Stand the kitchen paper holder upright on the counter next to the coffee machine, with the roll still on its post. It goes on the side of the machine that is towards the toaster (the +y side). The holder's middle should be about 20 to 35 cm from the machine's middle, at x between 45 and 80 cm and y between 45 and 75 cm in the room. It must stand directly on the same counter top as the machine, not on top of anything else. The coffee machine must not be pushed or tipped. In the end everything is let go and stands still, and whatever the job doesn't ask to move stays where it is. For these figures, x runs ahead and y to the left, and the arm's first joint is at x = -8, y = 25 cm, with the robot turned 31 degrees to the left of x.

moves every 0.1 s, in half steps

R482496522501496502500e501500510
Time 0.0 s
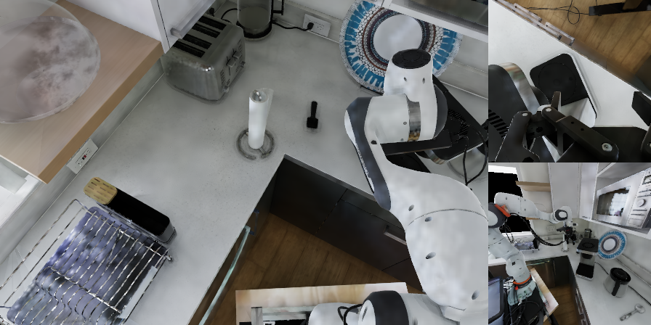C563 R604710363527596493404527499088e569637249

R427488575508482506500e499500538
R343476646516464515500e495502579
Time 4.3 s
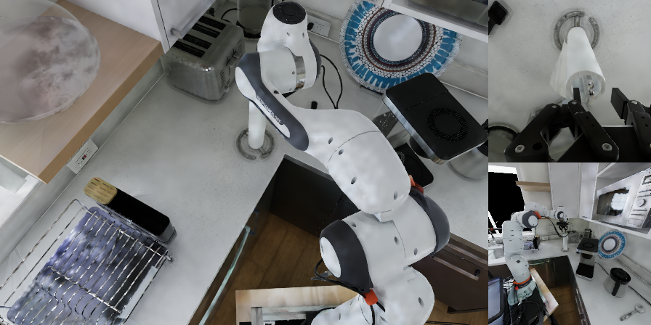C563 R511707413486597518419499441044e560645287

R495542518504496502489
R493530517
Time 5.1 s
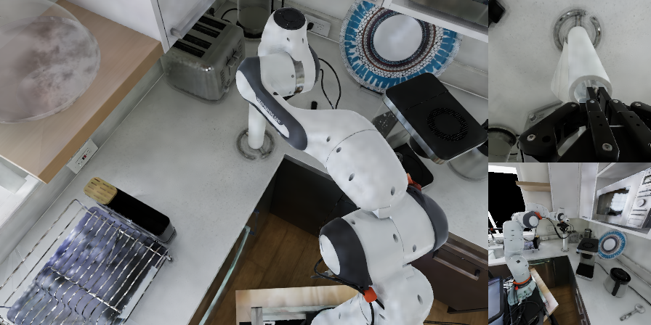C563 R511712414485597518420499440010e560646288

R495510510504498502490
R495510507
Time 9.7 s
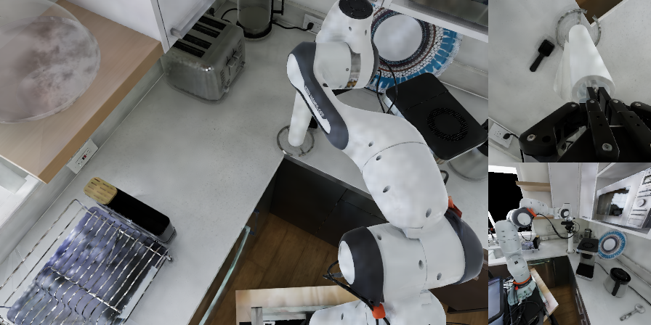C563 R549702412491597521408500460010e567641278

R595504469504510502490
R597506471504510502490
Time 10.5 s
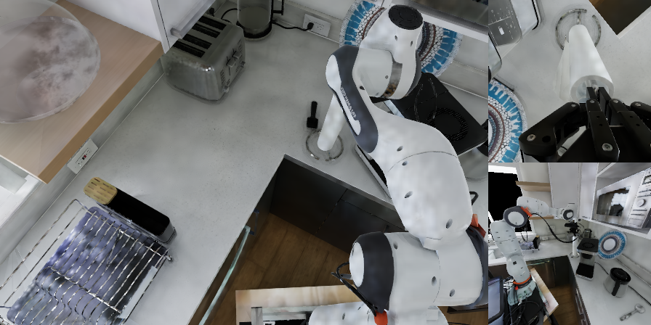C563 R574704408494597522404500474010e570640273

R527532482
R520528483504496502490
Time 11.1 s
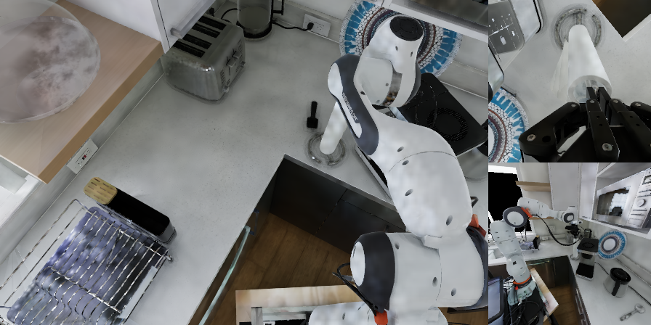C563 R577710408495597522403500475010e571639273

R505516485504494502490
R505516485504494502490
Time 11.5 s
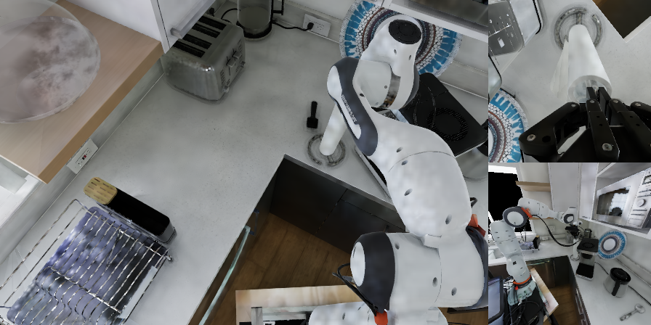C563 R577712407495597522403501475010e571639273

R504506486503496503490
R504506486503496503490
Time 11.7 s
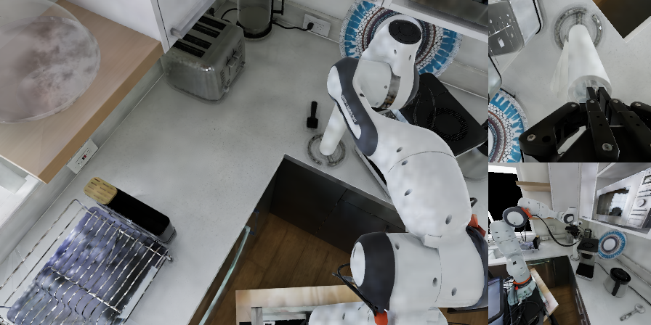C563 R577712407495597522403501475010e571639273

R504506486503496503490
R504504486
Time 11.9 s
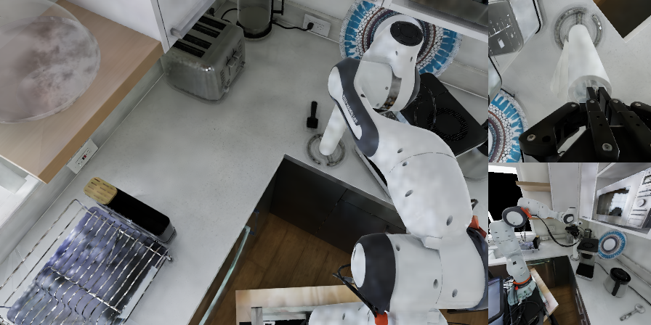C563 R577712407494597523403500474010e571639272

R502504487
R501504492
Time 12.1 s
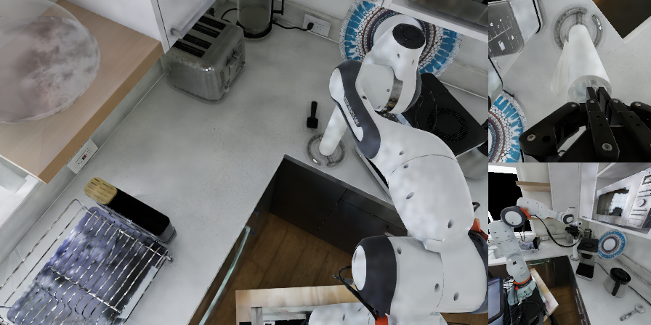C563 R578712406493597524404500473010e571639271

R500502494
hold
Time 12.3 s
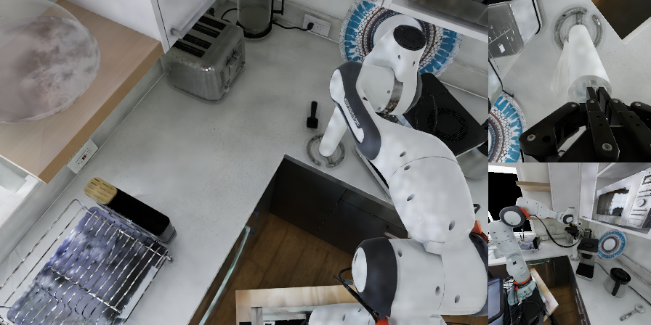C563 R578712405493597524404500473010e571639270

hold
hold
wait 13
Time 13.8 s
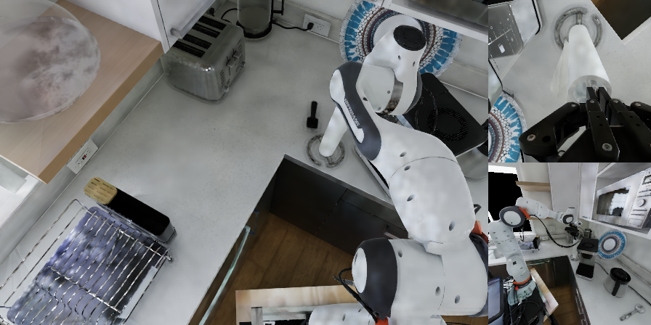C563 R578712405493597524404500473010e571639270

R500502503500500500540
R500500503500500500540
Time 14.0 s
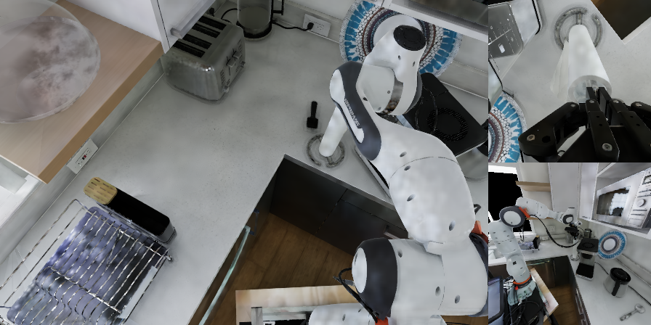C563 R578712405493597524404500473016e571639270

R500494503500500500540
R500488503500500500540
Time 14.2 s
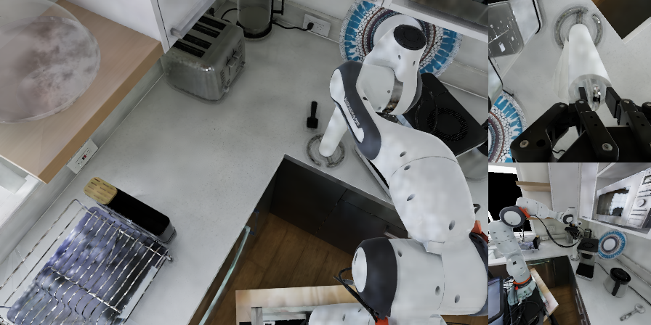C563 R578712406493597524404500473035e571639271

R500468497500500500540
R499452493500500500540
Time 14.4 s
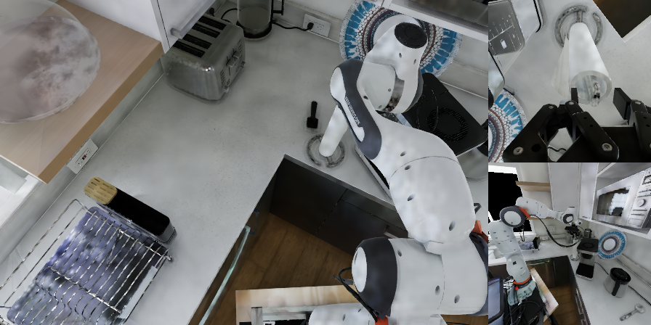C563 R578710406493597524404500473054e571639271

R499436487497500500538
R500428484497500500529
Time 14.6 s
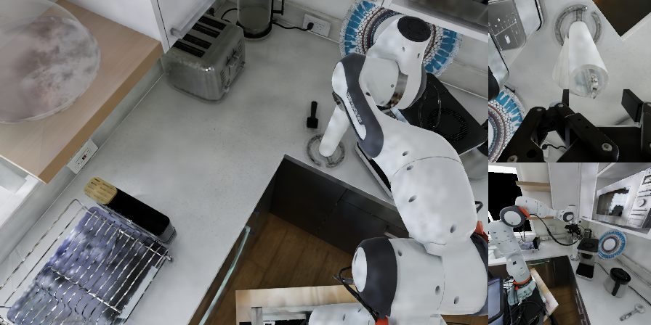C563 R577706406493597524404500472073e571639271

R500434482499500498520
R501444480500502500510
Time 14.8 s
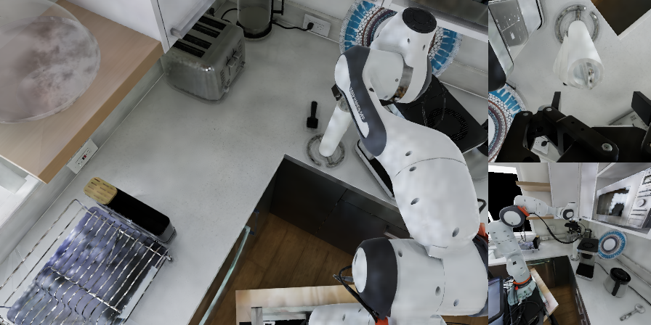C563 R577702406492597524404499472087e571639270

R501466483
R501484483
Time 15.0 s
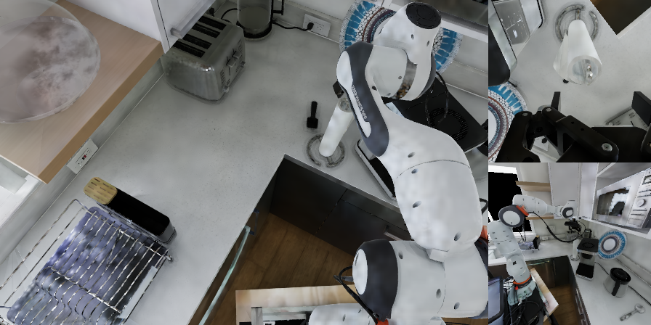C563 R577698405492597525404500472088e571639270

R501496486
R501500486
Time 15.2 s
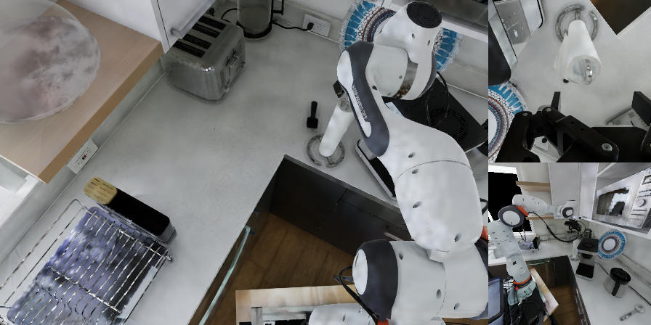C563 R577697405492597524404499472088e571639270

R499500487
R499500487
R499498487
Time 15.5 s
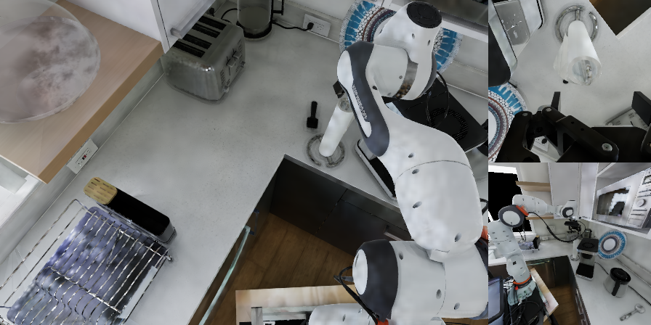C563 R577698405492597524404499472088e571639269

R501498489
R501498492
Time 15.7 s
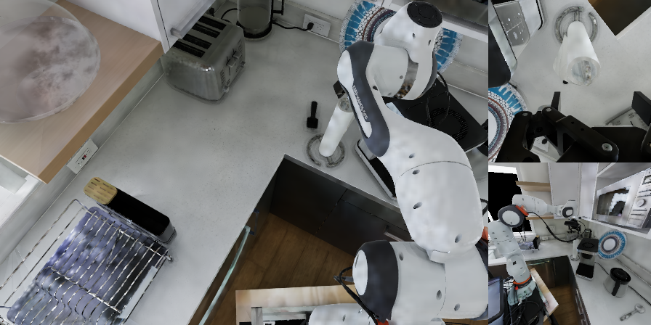C563 R577697405492597524404499472088e571638269

R501502492
R500504494
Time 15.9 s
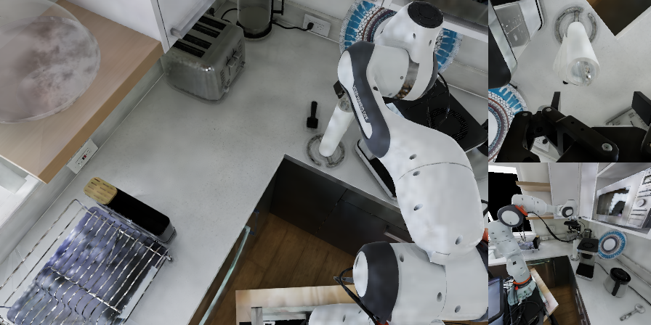C563 R577697404492597524404499473088e571638269

R500504497
hold
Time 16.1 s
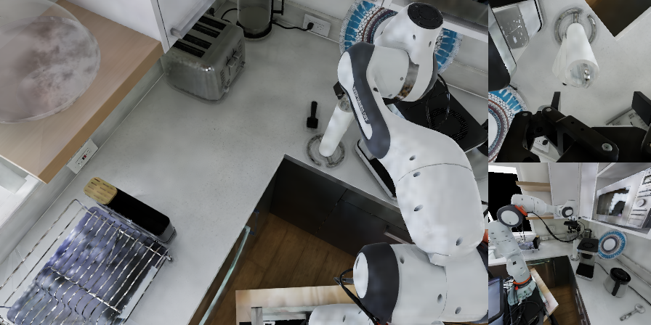C563 R577697403492597524404499473088e571638268

hold
hold
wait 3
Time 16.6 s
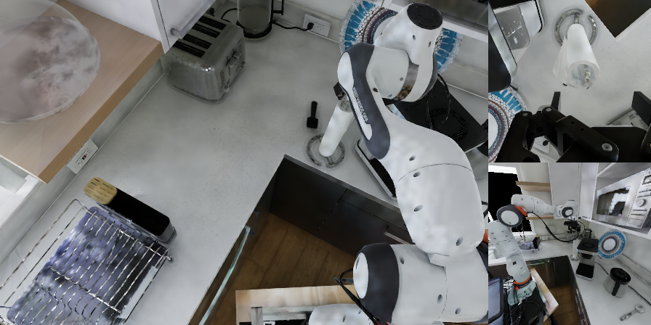C563 R578697403493597524404499473088e571638268

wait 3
R498500504
hold
hold
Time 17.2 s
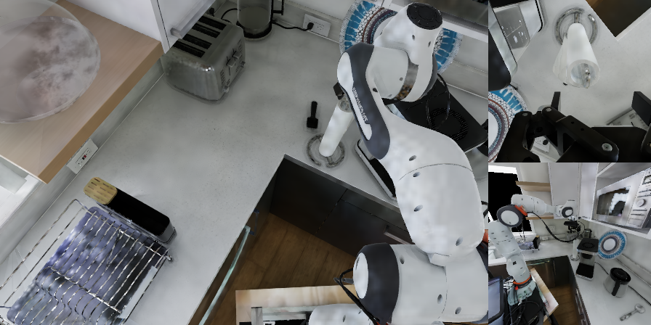C563 R577697403493597524404499473088e571638268

hold
hold
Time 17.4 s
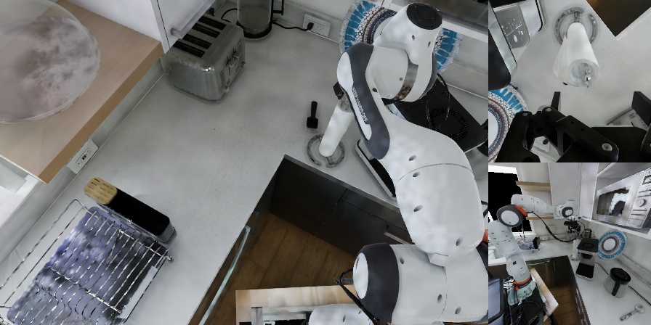C563 R577697404493597524404499473088e571638268

hold
hold
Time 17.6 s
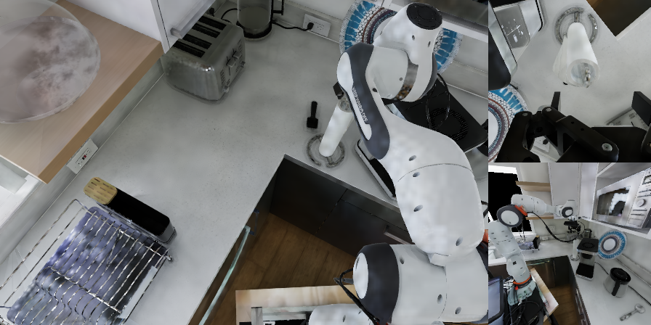C563 R577697404493597524404499473088e571638268

hold
hold
